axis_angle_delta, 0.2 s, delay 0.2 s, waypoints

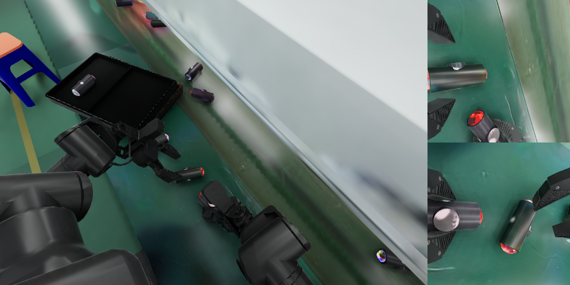R 287 166 26, -9 53 -84, 98 19 1, 44. L 262 335 61, 49 -35 -80, -43 -90 13, 81. Camera 180 -1 764, 30 43 -85, 82 -57 0

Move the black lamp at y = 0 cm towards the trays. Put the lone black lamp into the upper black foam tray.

right position: 0.0 -0.1 0.6; rotation: 0.49 0.67 0.56 0.1; gripper: 6.5
left position: 0.6 -1.1 -1.5; rotation: 0.73 0.02 0.68 6.0; gripper: 8.2
